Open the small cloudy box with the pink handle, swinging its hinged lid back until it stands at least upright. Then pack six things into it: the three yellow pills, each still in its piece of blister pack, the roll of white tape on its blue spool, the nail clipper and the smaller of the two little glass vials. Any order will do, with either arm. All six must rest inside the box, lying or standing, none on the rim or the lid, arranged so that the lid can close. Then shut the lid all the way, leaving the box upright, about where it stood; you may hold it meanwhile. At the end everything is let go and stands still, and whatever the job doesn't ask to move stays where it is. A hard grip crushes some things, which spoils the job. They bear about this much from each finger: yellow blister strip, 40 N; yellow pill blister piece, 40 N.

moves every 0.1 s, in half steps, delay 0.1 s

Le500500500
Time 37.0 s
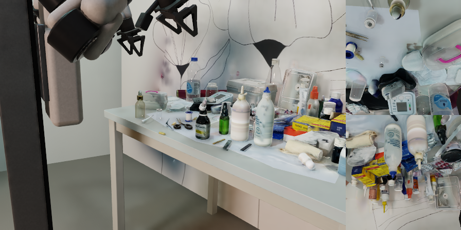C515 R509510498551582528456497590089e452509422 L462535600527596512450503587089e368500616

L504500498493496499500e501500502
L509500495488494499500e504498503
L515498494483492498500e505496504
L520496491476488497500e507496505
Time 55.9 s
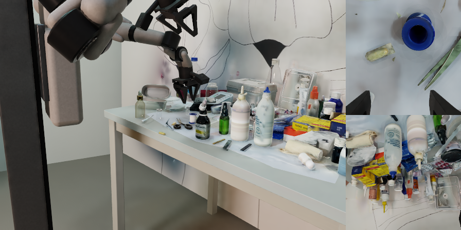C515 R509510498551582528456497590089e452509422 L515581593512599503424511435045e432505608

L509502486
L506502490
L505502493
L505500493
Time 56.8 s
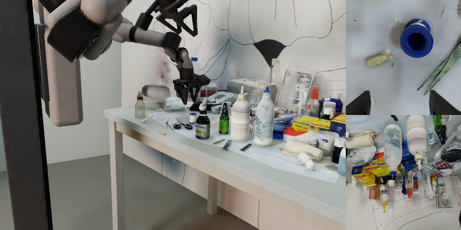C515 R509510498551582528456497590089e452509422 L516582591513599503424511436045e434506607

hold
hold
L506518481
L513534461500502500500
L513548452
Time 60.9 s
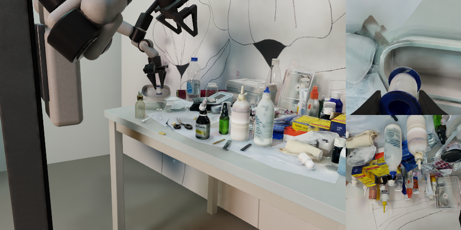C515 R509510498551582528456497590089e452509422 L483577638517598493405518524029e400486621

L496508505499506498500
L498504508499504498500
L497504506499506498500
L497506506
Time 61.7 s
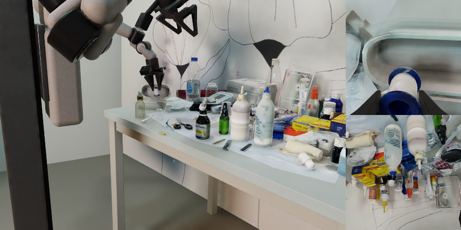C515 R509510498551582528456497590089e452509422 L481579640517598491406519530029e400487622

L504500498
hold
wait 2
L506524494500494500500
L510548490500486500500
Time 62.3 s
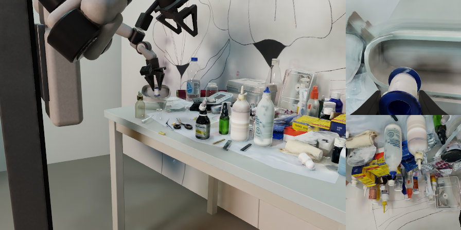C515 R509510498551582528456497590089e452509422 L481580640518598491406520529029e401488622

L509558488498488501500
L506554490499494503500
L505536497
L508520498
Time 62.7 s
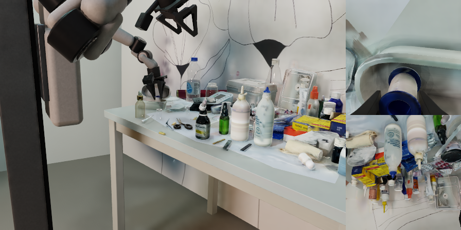C515 R509510498551582528456497590089e452509422 L483590637517598491405519524029e403494621

L505508502500498500514
L501502506500498500511
L500500504500500500507
hold
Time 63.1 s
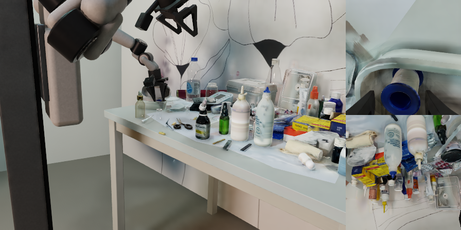C515 R509510498551582528456497590089e452509422 L484591638518598491405519523039e404495621

L496484500
L494466501
L507448480509500500500
L528436467519502501500
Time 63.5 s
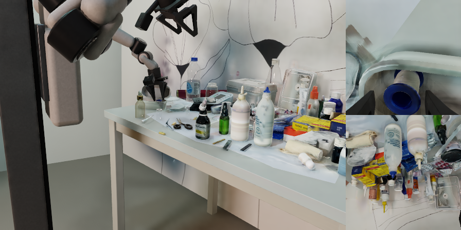C515 R509510498551582528456497590089e452509422 L483587636517598493405519524039e404493621

L543458450521506500494
L547484452521504500494
L544504447520504503495
L543506441517506502500
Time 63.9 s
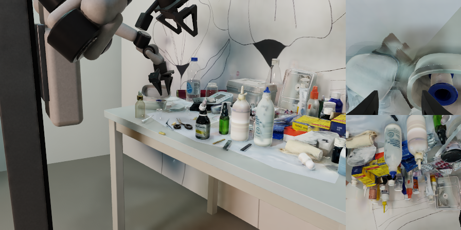C515 R509510498551582528456497590089e452509422 L492583626517598506405515529033e405490621

L549500440518506499500
L550496446519506501500
L548496445519506501495
L548496442519504501495
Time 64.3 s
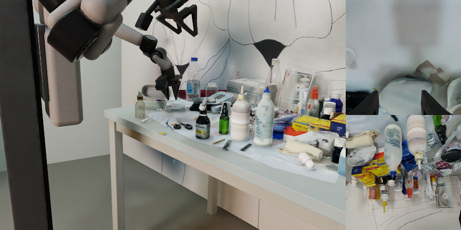C515 R509510498551582528456497590089e452509422 L501584615517597517407511535030e413494618

L547496440519504501500
L549496440518506499500
L548496445516506500500
L542496455516504500500
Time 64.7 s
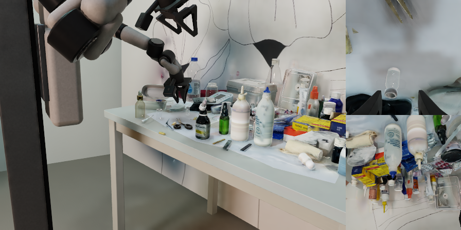C515 R509510498551582528456497590089e452509422 L511585602518594527408506540028e422498614

L530494471513502500500
L524502478510500502500
L521508489510498502500
L521510489509500500500
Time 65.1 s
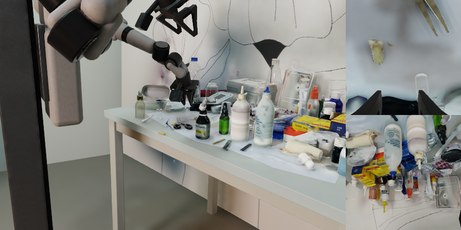C515 R509510498551582528456497590089e452509422 L517585597519592534409504541028e429501610

L514510488507502501500
L507510492506500503500
L503510494
L504508495
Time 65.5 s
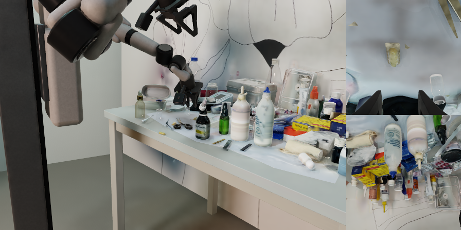C515 R509510498551582528456497590089e452509422 L519586595520591537410502543028e432503608

L504508495503498501500
L504508498505498502500
L504506495
L501506497
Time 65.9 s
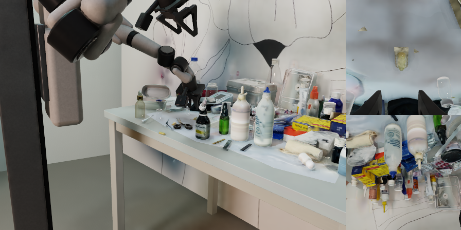C515 R509510498551582528456497590089e452509422 L522588593520590538410502543028e434504606

L498504501
L496502505
L496502505
L496500505
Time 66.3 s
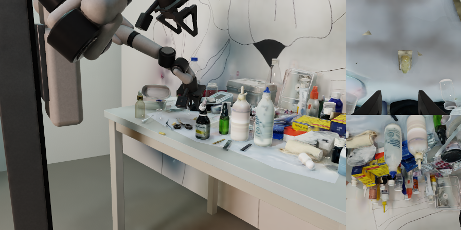C515 R509510498551582528456497590089e452509422 L522588593520590538410502543028e435505605

L496502505
L496502502
hold
hold
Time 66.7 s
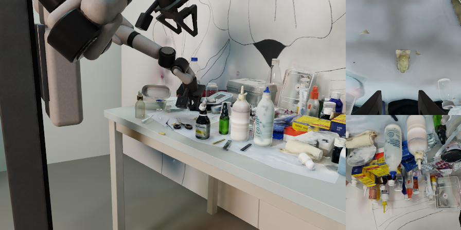C515 R509510498551582528456497590089e452509422 L521588593519590539410501543028e435505605

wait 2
L501520506500502500500
L502536512
L500532509500504500500
L504524503
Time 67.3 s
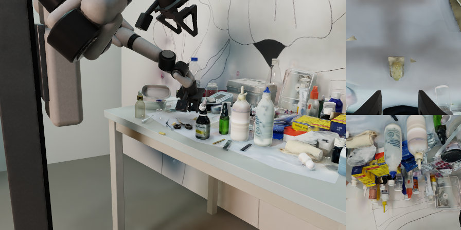C515 R509510498551582528456497590089e452509422 L520594596517590541409499542028e435507604

L511520503
L510522502
L504512500
L506508499
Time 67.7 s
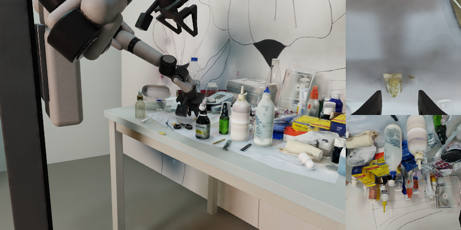C515 R509510498551582528456497590089e452509422 L521597597518590541410499543028e436509603

L509508500
L507510501
L506508499
L508508498
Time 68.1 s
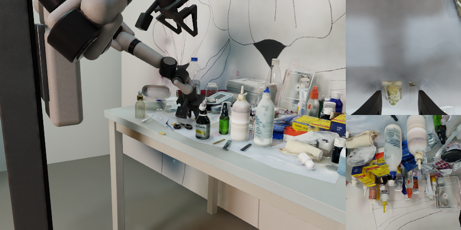C515 R509510498551582528456497590089e452509422 L521599598518590541410499543028e436510603

L508508498
L505510497
L503510496
L500500500500500500500
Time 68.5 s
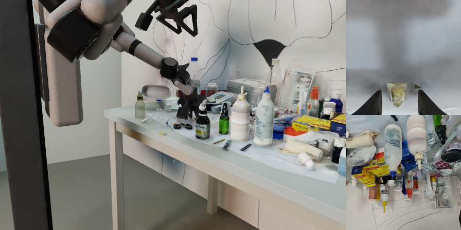C515 R509510498551582528456497590089e452509422 L522599597519589541410500543028e437510602

L500500500
hold
hold
hold
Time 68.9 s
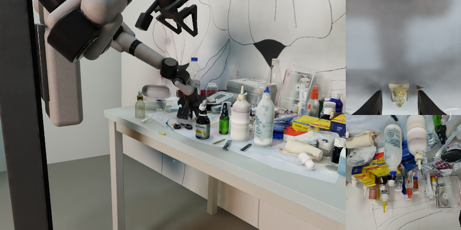C515 R509510498551582528456497590089e452509422 L523599598519589541410500543027e437510602

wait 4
L498504501498502501495
L496504502496504502495
L499504498496504500492
L499504498497502499492
L498504501498500501492
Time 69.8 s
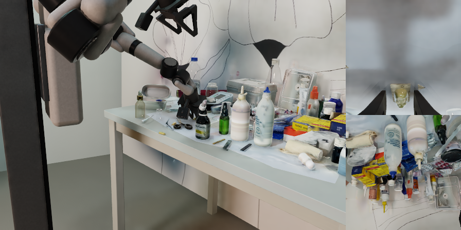C515 R509510498551582528456497590089e452509422 L523599597520589540410500544019e437510602

L498504501498500501492
L499504498497502499494
L499504498
L501490497
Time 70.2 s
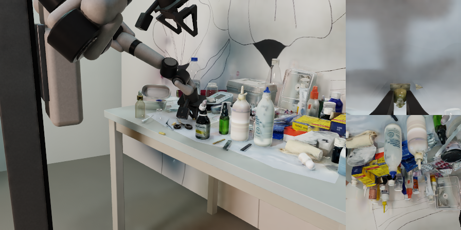C515 R509510498551582528456497590089e452509422 L523599598519590540410500544009e437510602

L501476497
L472454515494498501495
L446432534491496500495
L435440556494494501495
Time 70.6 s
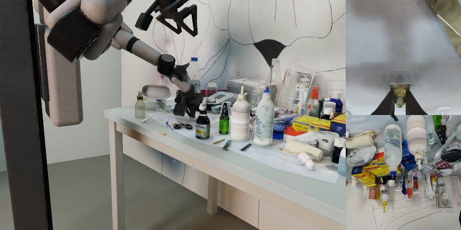C515 R509510498551582528456497590089e452509422 L518595596519592534411502545008e433507606

L435462560496492500495
L438476545493492499495
L439478539490494498506
L447470545492494498500
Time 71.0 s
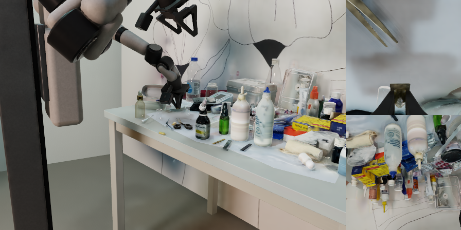C515 R509510498551582528456497590089e452509422 L502589604516595529409503541008e419497615

L447470549492494498500
L447474549490496498500
L449476552490496498500
L452474555492496498500
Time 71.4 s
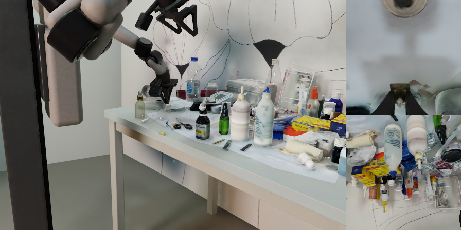C515 R509510498551582528456497590089e452509422 L490586613514597522407504537008e408490619

L459470558491496496500
L462470561489496497500
L463472566492494498500
L465474566492494498500
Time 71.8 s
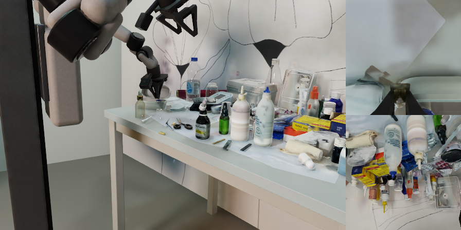C515 R509510498551582528456497590089e452509422 L481583622513598515406507535008e399484620

L467478565492496498500
L474478562494496497500
L482484543495496498500
L488494533495498498500
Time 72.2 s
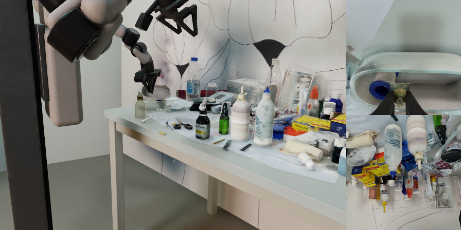C515 R509510498551582528456497590089e452509422 L474580633512599510405508531009e395481621

L493500529
L492504527496498497500
L491504521
L496500518496498497500
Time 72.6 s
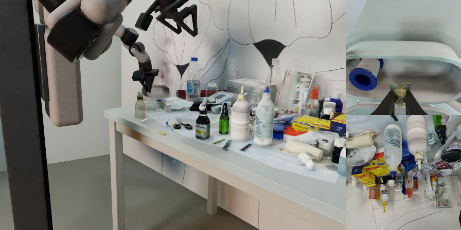C515 R509510498551582528456497590089e452509422 L471581638512599508405509531009e394481621

L499500514
L500500516
L499500512498500496500
L502498512
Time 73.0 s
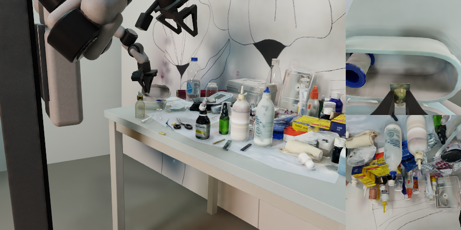C515 R509510498551582528456497590089e452509422 L470582640512599506405510530009e394482621

L500498513497498499500
L501496511
L505496504
L506496499
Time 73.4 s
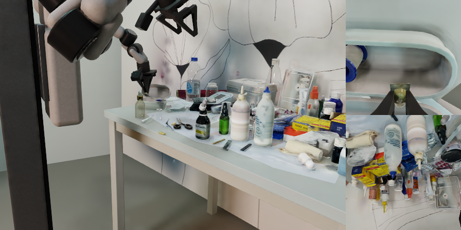C515 R509510498551582528456497590089e452509422 L469583642512599506405510528009e394482621

L506496499
L504496500
L504498500
hold
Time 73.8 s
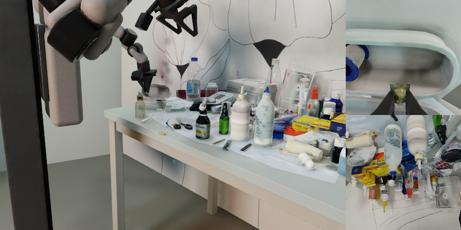C515 R509510498551582528456497590089e452509422 L470582642512599505405510529009e394482621

hold
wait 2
L498524501
L498550501502502499500
L500560500
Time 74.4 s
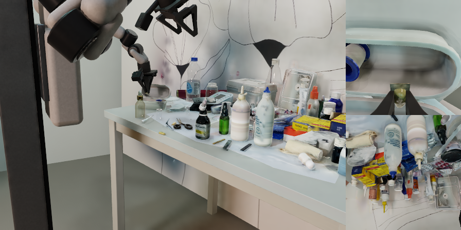C515 R509510498551582528456497590089e452509422 L470586642513599505405511529009e395484621

L504556498
L509534504
L509520504
L505508504501500497514
